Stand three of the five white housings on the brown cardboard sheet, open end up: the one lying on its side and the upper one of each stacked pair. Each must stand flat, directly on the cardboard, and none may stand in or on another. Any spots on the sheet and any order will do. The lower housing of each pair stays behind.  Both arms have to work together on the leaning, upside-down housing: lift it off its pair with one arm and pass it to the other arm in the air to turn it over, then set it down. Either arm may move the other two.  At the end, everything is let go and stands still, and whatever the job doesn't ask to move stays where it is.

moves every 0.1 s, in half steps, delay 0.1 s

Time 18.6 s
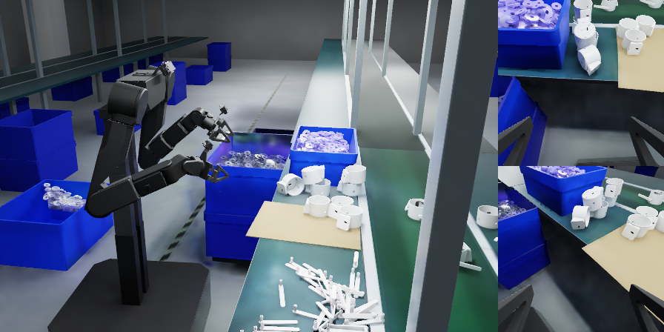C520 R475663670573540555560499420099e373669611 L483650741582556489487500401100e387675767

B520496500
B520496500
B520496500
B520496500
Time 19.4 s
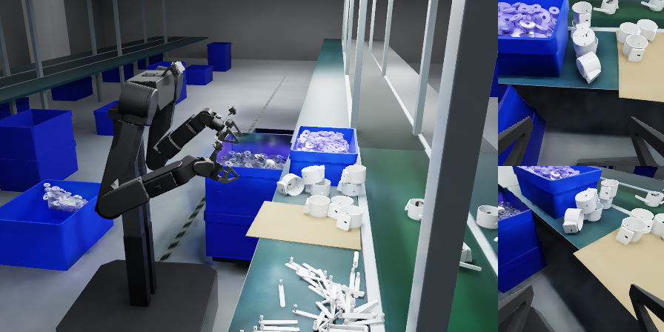C520 R484663668573540555560499420099e383669609 L492650739582556489487500401100e397675765

B520496500
B520496500
B520496500
B520496500
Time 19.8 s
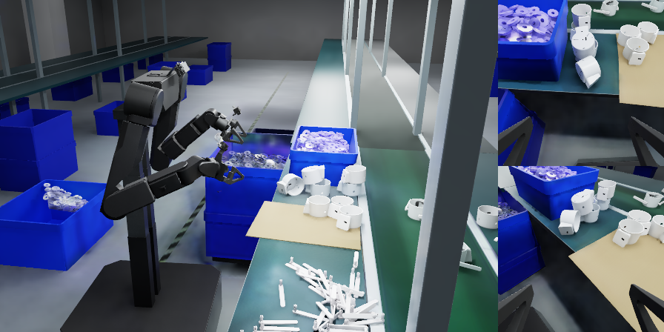C520 R489663666573540555560499420099e387669608 L497650738582556489487500401100e402675764

B520496500
B521496500
B521497500
B521497500
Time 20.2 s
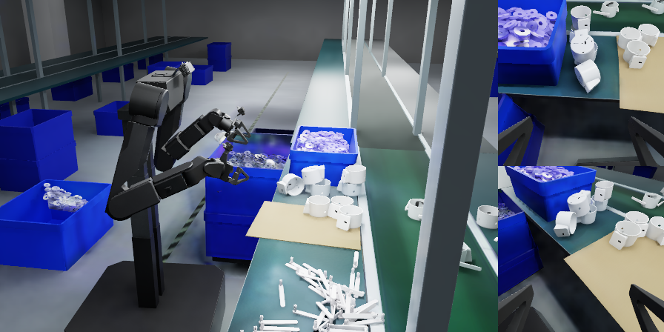C520 R494663665573540555560499420099e392669607 L502650736582556489487500401100e407675762

B521497500
B520496500
B520496500
B520496500
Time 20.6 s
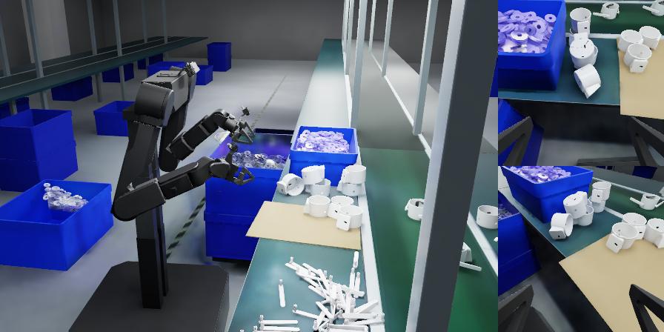C520 R499663664573540555560499420099e397669605 L507650735582556489487500401100e412675761

B520496500
B520496500
B521496500
B521496500
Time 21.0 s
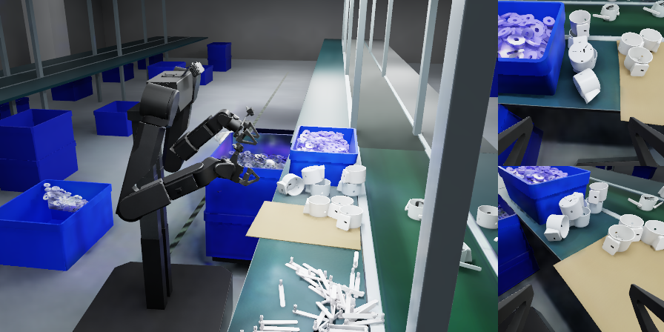C520 R503663663573540555560499420099e402669604 L512650734582556489487500401100e416675760

B521496500
B521496500
B520496500
B520496500
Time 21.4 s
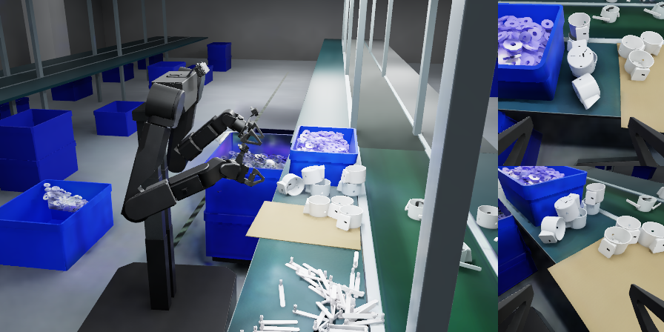C520 R508663661573540555560499420099e407669603 L517650733582556489487500401100e421675759

B520496500
B520497500
B520497500
B521497500
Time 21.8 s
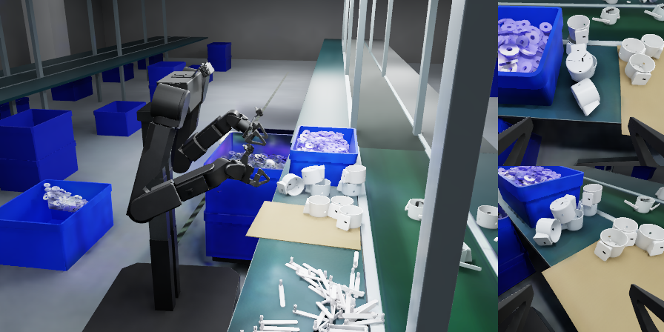C520 R513663660573540555560499420099e411669602 L521650731582556489487500401100e426675758

B521496500
B521496500
B521496500
B520496500
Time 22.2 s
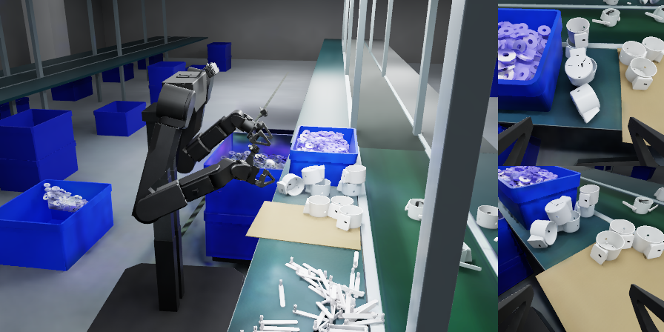C520 R518663659573540555560499420099e416669600 L526650730582556489487500401100e431675756

B520496500
B520496500
B520496500
B521496500
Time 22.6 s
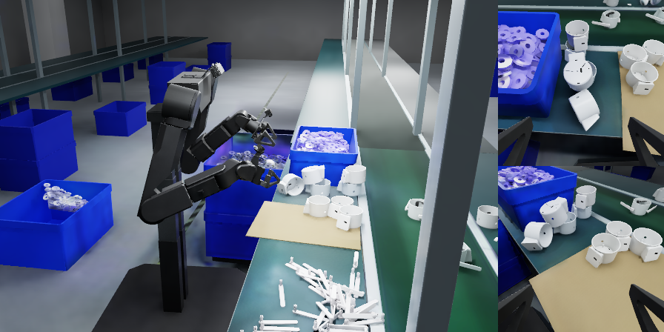C520 R523663658573540555560499420099e421669599 L531650729582556489487500401100e435675755

B521496500
B521496500
B520496500
B520496500
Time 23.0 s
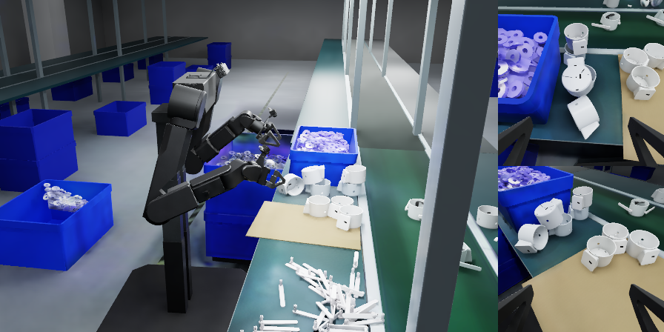C520 R528663656573540555560499420099e426669598 L536650728582556489487500401100e440675754

B520496500
B515497500
B511498500
B506499500
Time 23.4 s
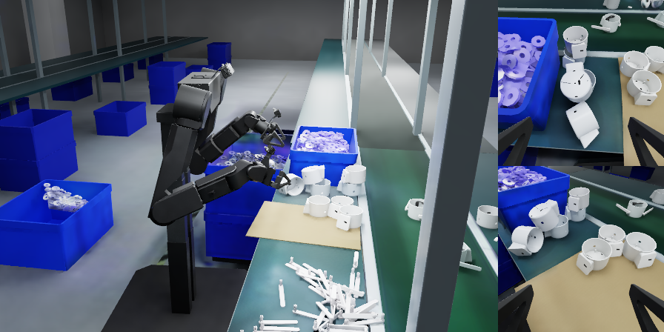C520 R532663655573540555560499420099e430669597 L540650726582556489487500401100e445675753

hold
hold
hold
L514514499494490505500
L530526497491478507500
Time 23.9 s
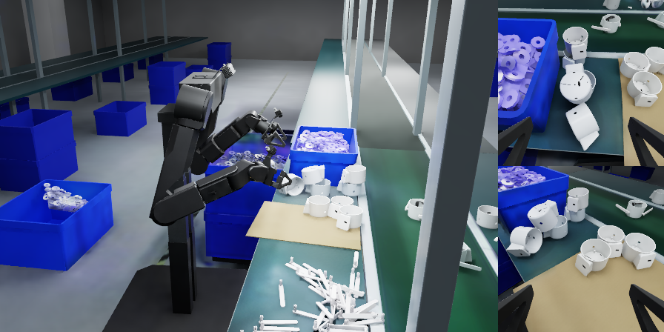C520 R533663655573540555560499420099e431669597 L541651727582556491488500401100e446676751

L549544491483468514500
L561550486479464516500
L567558486477460516500
L567564484476458518500e572506431
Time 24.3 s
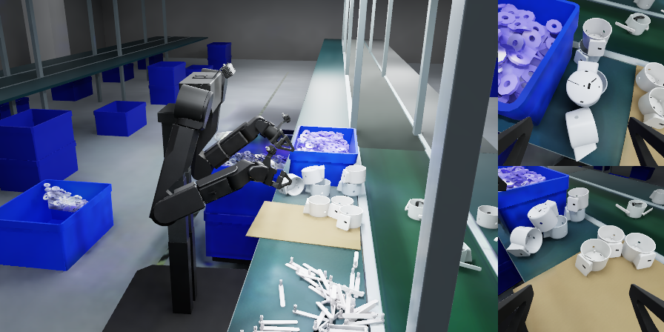C520 R533663655573540555560499420099e431669597 L549658728578563505515490402100e452679735

L567564484478460520500e580500454
L571556483486468517500
L557548487485470515500
L545544484483474516500e562492474
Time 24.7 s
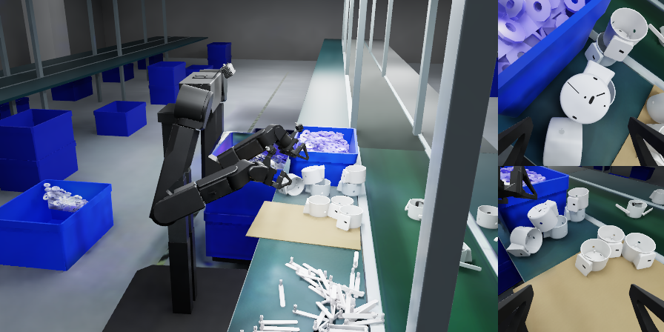C520 R533663655573540555560499420099e431669597 L561669726567572516544479413100e465679723

L526524498493486509500e539496510
L518504502
L506498501
L506498499
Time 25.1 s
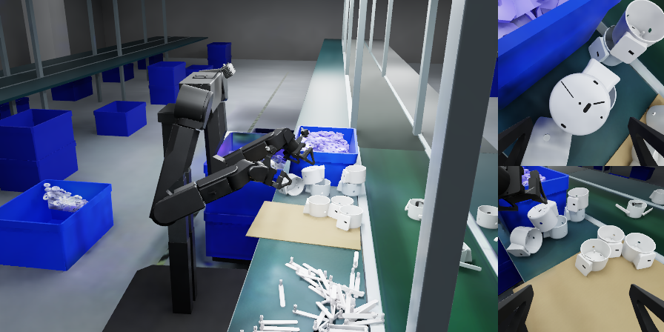C520 R533663655573540555560499420099e431669597 L564674725561577517553476419100e471678720

L504500500
L504498500
L504496502
L504496502
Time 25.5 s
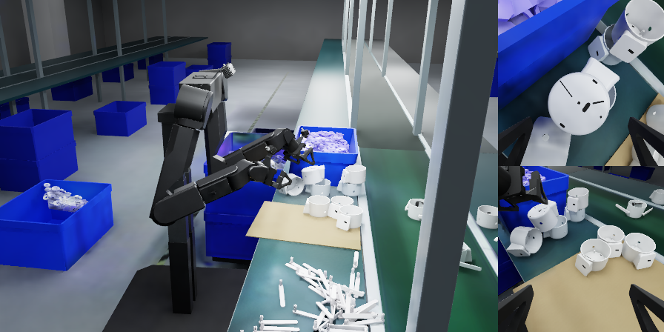C520 R533663655573540555560499420099e431669597 L565674725561577517553476419100e471678720

L504496502
hold
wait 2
L506508501502498502500
L510518503502496502500
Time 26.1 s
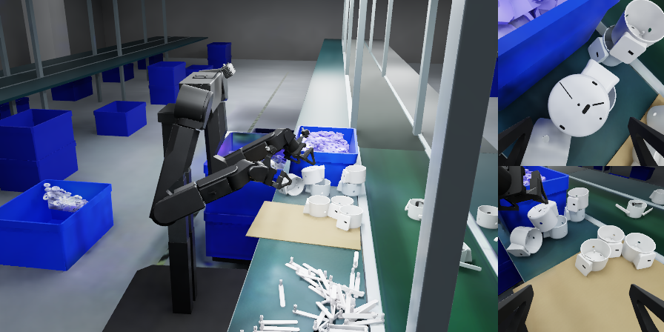C520 R533663655573540555560499420099e431669597 L565674725561577518553477419100e472678721

L514530501502496504500e517500533
L514536501501496506500e520500544
L520534502504502504500
L518530498
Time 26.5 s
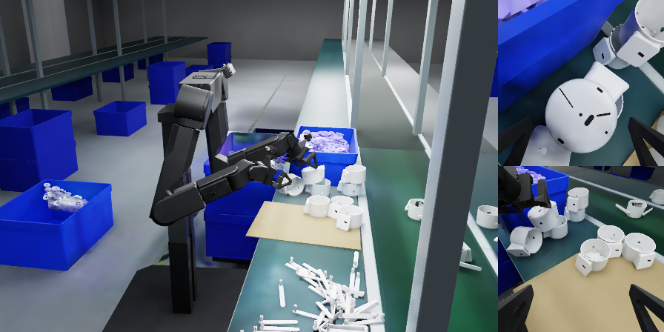C520 R533663655573540555560499420099e431669597 L568679726560577523556480419100e475678726

L512530497e513498529
L512528499e518498537
L513520505
L508518499
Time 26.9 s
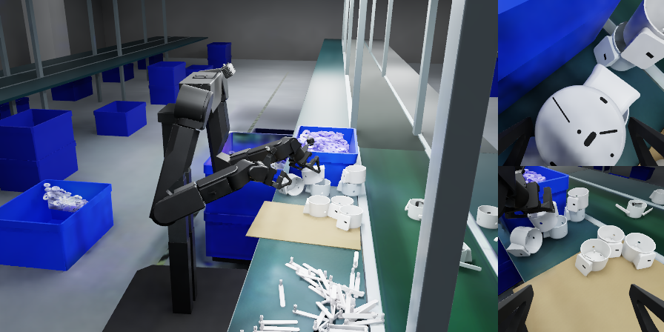C520 R533663655573540555560499420099e431669597 L571684727560577523556480420100e477678731

L503512492e507498513
L501504492e507498511
L502498498
hold
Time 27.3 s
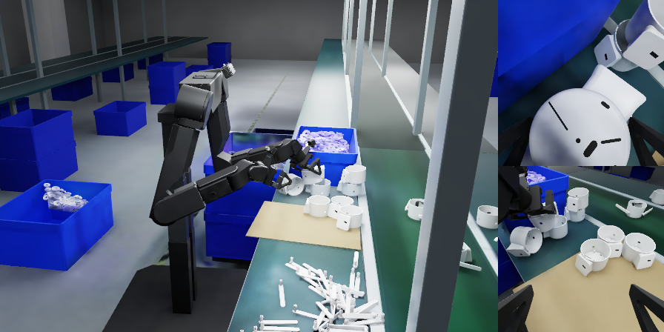C520 R533663655573540555560499420099e431669597 L572686727560577523556481419100e478678733

hold
hold
hold
hold
hold
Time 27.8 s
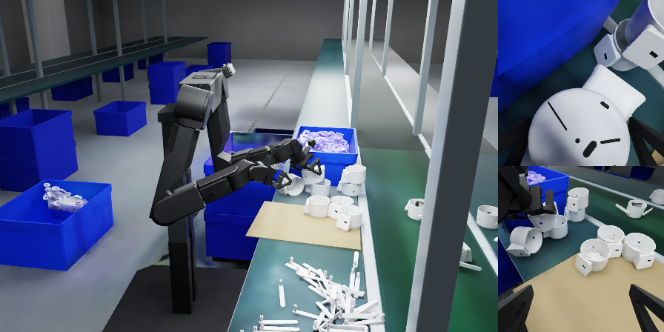C520 R533663655573540555560499420099e431669597 L572686727559577522556480419100e478678733

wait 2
L498500500500500500460
L498500498500500500460
L498500500500500500460
L498500500500500500460
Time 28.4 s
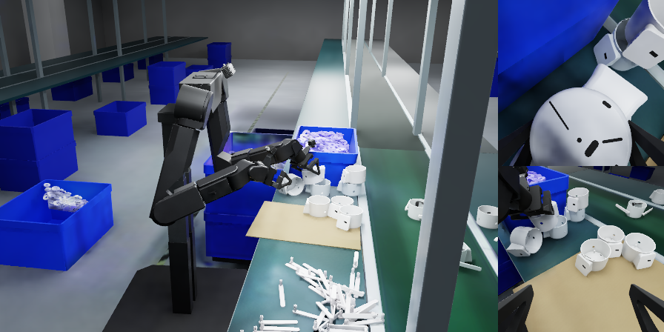C520 R533663655573540555560499420099e431669597 L572686727559577522556480419083e478678733

L498500498500500502460
L500500498500500502460
hold
hold
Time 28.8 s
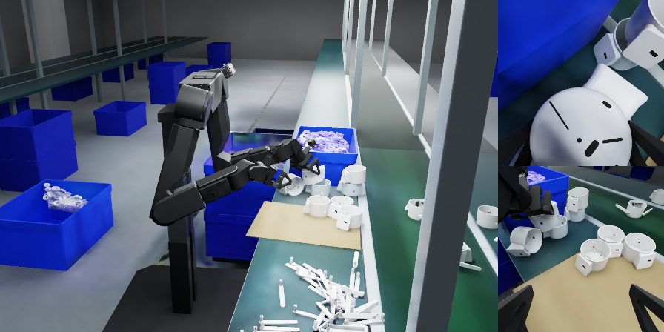C520 R533663655573540555560499420099e431669597 L572686727559577522556480419083e478678733

hold
hold
L502480502
L504462500
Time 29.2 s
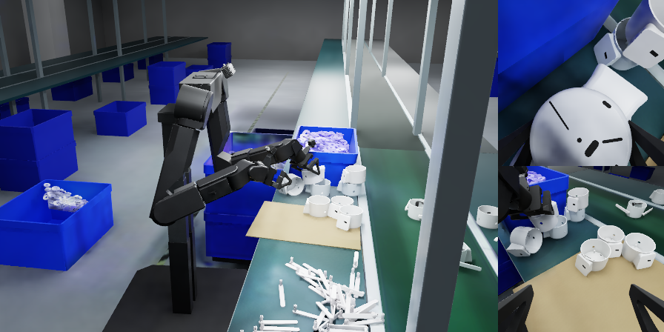C520 R533663655573540555560499420099e431669597 L572686727558578522556481420083e479678733

L512436497497500494490
L516414496497502490490e541490508
L515410485489506489490e541490506
L512418475481512488490
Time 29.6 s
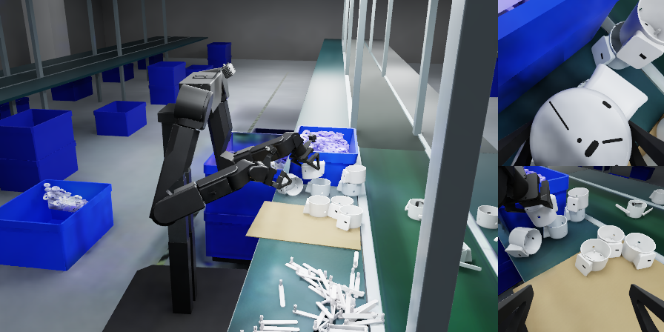C520 R533663655573540555560499420099e431669596 L572678725556580519556480420083e483677733

R506488495510492495460 L502436458467516489490
R511478493519486492460 L497446448459520490490
R524482474523484490460 L495450444455522490490
R531478469531480487472 L492452440451522491490
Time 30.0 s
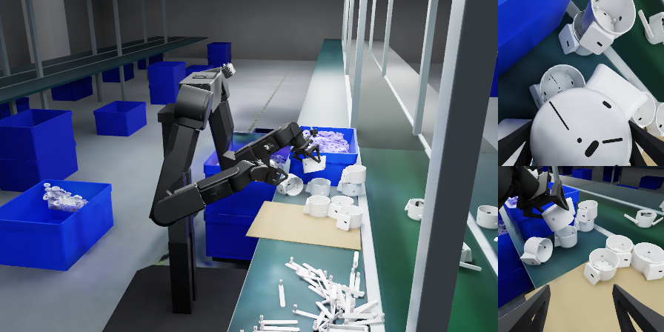C520 R532659657570529566567506426056e433668593 L571670715559580491544459420083e485676734

R535480465531478487488 L490454437449522491490e501498508
R537480464533478487500 L490456435449522491490e499498514
R539482466533478487500 L489460447455522492490
R537482468531480489500 L487464443453522494490
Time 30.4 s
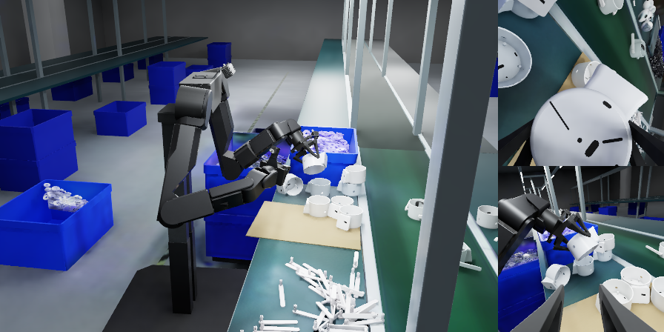C520 R536650654556499583582515444035e441665584 L569663699555568451528429435083e485677733

R535490471526484494500 L487468445451518495490e478504484
R528494479522486494500 L482472433447520497490e477504486
R519504486510492499500 L479484446454522498490
R513508491 L483488445454522500490
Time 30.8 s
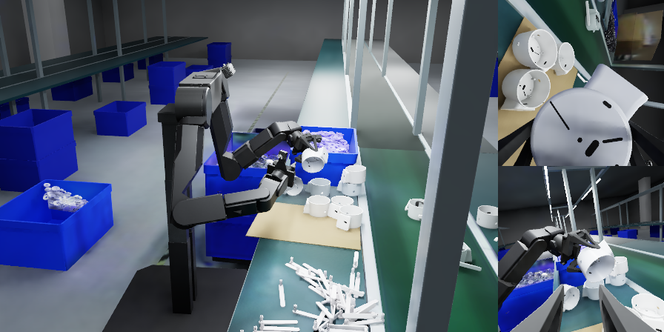C520 R540646650545479587589517458035e450664581 L566655686545541421514409461083e483677730

R504504496 L484492435450522505490e477502470
R504502496 L483492431448524505490e482500482
R504502496 L485502443458522504490
R504502496 L484500441456522506490
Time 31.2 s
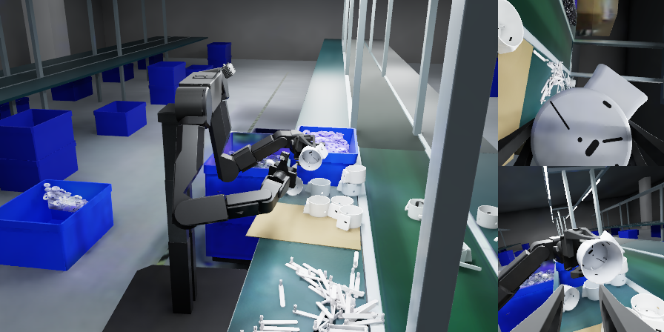C520 R541646649544479587589518459035e451664581 L563649673530508405507400493083e480678725

R504500496 L487496445460520506490e492498483
L490500455468516505490e500500504
L492514479488510503490
L497514492
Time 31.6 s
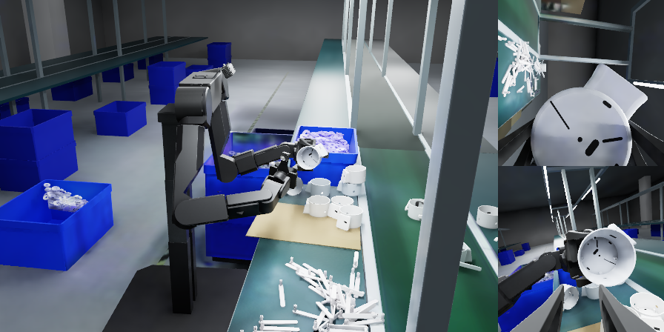C520 R541646649544479587589518459035e451663580 L561647663517483403508402518083e479677721

L498506498
hold
hold
hold
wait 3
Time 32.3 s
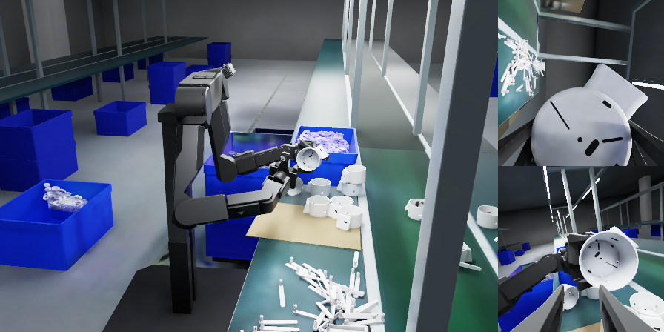C520 R541646649544479587589518459035e451663580 L561648663516483403509402519083e479677721

hold
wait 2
R505494514498502500500
R513490527494502501500
R514480543496498496500
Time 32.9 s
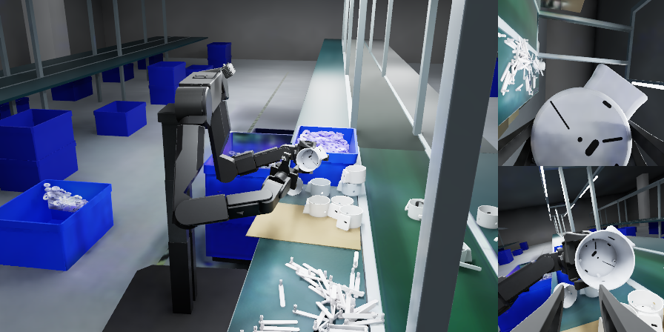C520 R543648649546482587588520457035e452663580 L561648663516482403510402519083e479677721

R513468555497496492500
R516468561499498494500
R514470559499498494500
R509474551502496496500
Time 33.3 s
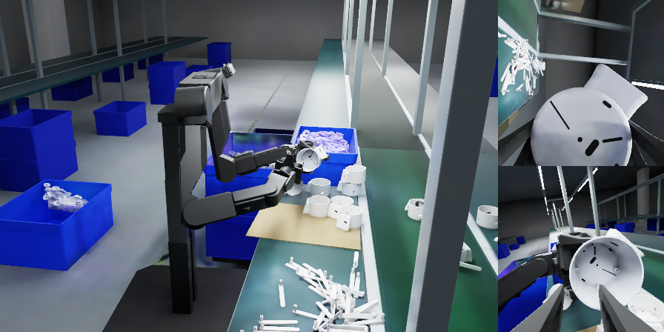C520 R548646657547486587588517456035e458665583 L561648663516483403510402519083e479677721

R508474545504496496500
R506478538
R505482536
R500486524
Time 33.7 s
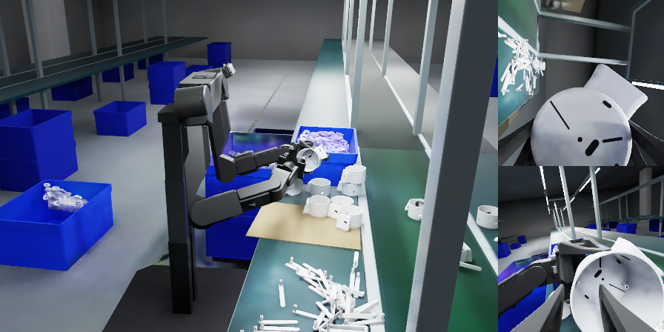C520 R550644663545486588589516457035e463667587 L561648663516483403510402519083e479677721

R498488516
R497490510
R497490510
R497490510
R497490510
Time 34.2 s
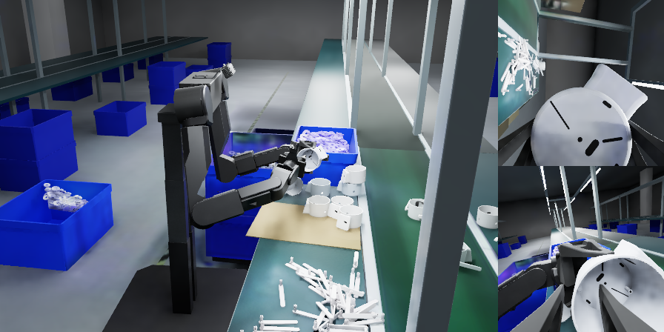C520 R550643664545485588589516457035e464668588 L561648663516483403510402519083e479677721

R497490508
R496492504
R498494502
R498496502
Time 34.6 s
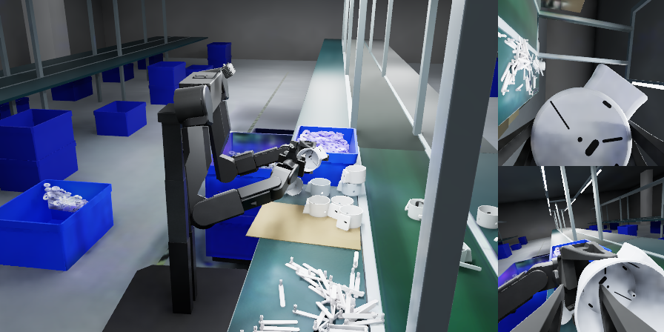C520 R550642665545484588589516458035e464668589 L561648663516483403510402519083e479677721

hold
hold
hold
R500500500500500500465
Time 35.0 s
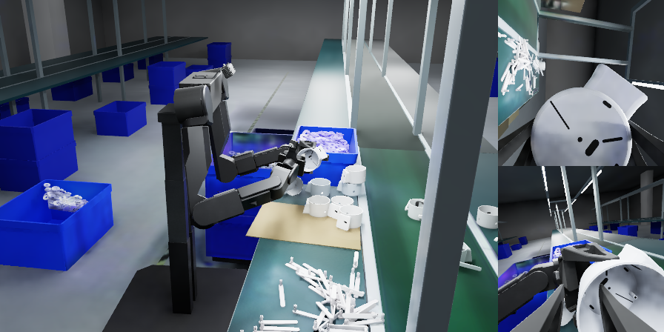C520 R550642665545484588589516458035e464668589 L561648663516483403510402519083e479677721

R500500500500500500465
R500500500500500500480
R500500500500500500493
R500500500500500500493
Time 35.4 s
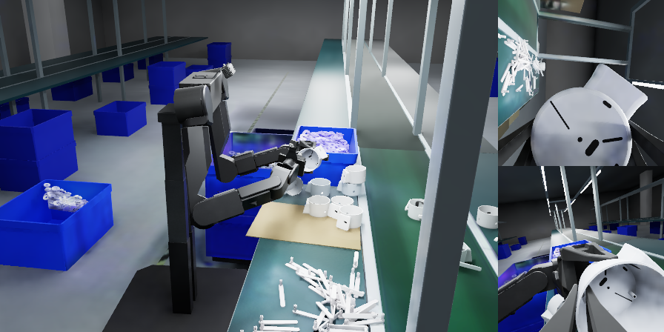C520 R550642665545484588589516457008e464668590 L561648663517482403509402519083e478677721

R500500500500500500493
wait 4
L500498500500500500518
L500498500500500500518
L500498500500500500516
L504494502
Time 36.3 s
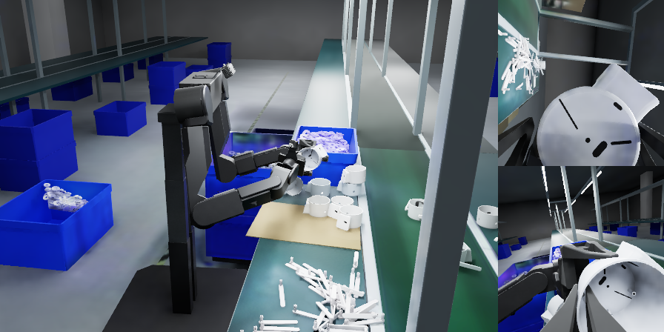C520 R550642665545484588589515458007e464668590 L560649663516483403511402519098e478678721

L504492502
L502492502
L502496502
hold
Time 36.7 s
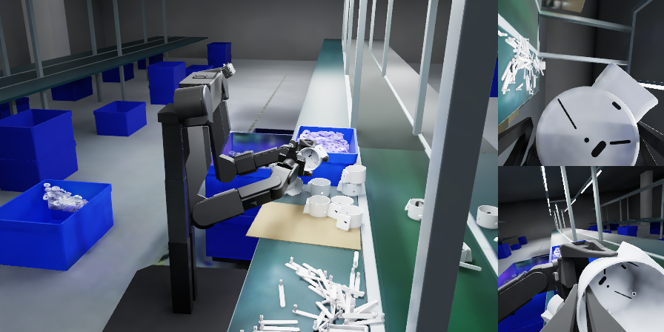C520 R550642666545484588589515457007e464668590 L560649663516483403510402519099e478678722

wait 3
L502502518
L503506536
L506510560506498497500e505502576
L507512572510496495500e505500598
R503512492491504507494 L495518573525496486500
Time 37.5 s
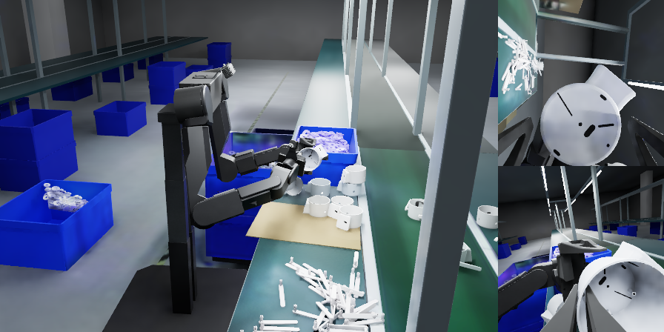C520 R550642665545484588589515457007e464668589 L562650671517483403510402519099e479678729

R508526483481510516494 L488500559526494481500
R507534473472512521494 L479494552536490476500e488490586
R503540472466514523494 L473496555542488472500e483484600
R505544469464514525494 L465500556547490469500
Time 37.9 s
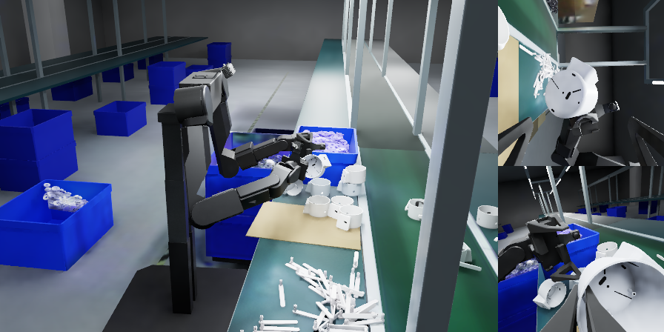C520 R554649661554505584582520447007e463667587 L562650684523501403495400497099e479676746

R505544471462514526494 L467492549544490472500
R509546469460516526494 L466488545544490472500
R509542469462516526494 L468490549545490470500
R513536469462516524494 L467490549543490470500
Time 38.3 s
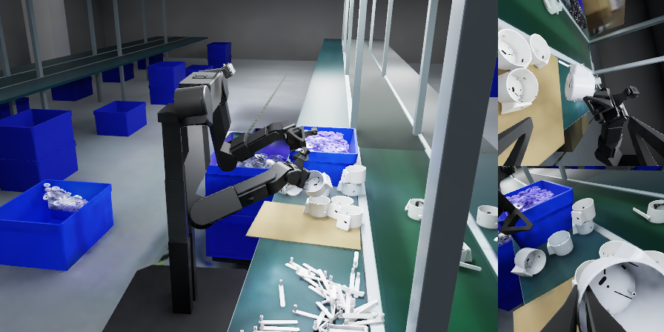C520 R556663654558541570569521431007e463665584 L558649695535527410477410463099e477672763

R519532468462516524494 L466492547544490472500
R519534470462516524494 L466492547544490472500
R520536474462516524494 L466490547544492472500
R520540478466516525494 L466492547544492474500
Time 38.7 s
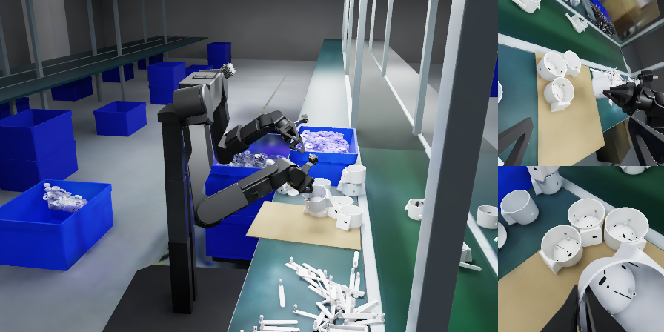C520 R559674644555571545554510417007e469664584 L555648707552545427465433434099e474667776

R522546482468516527494 L468492545544490474500
R520556482472514525494 L466492543542490474500
R519562486476512520494e545486504 L464492544542492474500
R511566491483508516494e530486497 L466494543540492476500
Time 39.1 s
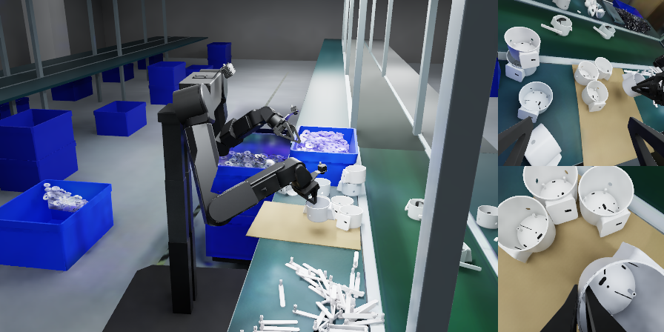C520 R562683639545587521543500410007e477664587 L552646719569553450463466414099e469660787

R509564493487502509494 L468496541538492478500
R504556484492504505494 L471498531533494483500e459486516
R501548492 L474500523525498488500e461492508
R498534496 L485498511511498493500
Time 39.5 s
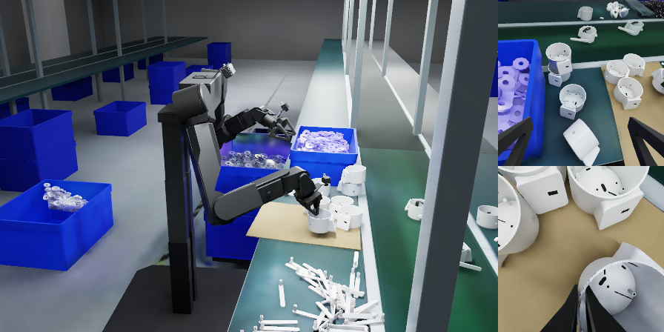C520 R564694638541590514541496409007e480663587 L548645728580552469465497406099e463655793

R494528497e503494492 L490500505
R494518501e503492492 L494498501
R495510494 L494498501
R501504488 L494498501
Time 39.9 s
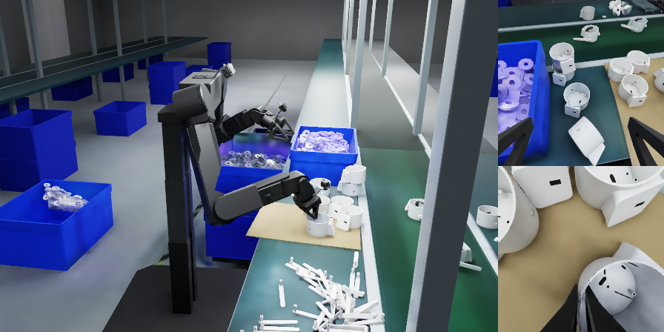C520 R563698640540591515542496409007e480663587 L547645728581551471466500406099e461655793

R501504488 L494500501
R501504486 L496500500
R501504488
R501502490
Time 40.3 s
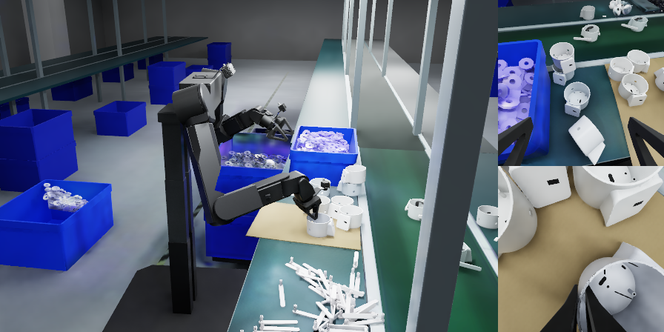C520 R563698639540590514541496409007e480663586 L546645729581551471466500406099e460655793

R499502494
R501502494
R502502496
R502502496
R500502496
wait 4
R500500498500500500526
R500500498500500500526
R500496502500500500520
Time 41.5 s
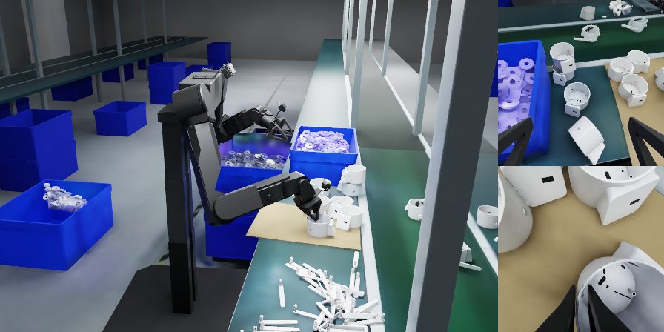C520 R564699637540591513540495409020e480662586 L546645729581551471466500406099e460655793

R502486518
R502484520504496496500
R500484518504496496500e508492495
R498470516e509488489
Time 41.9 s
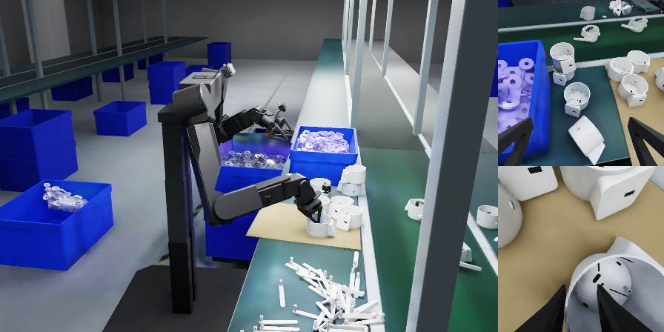C520 R563700636539591512539495408032e480662585 L546645729581551471466500406099e460655793

R495458509
R496438498502500498500
R492426505506500497500
R492426525518500498509
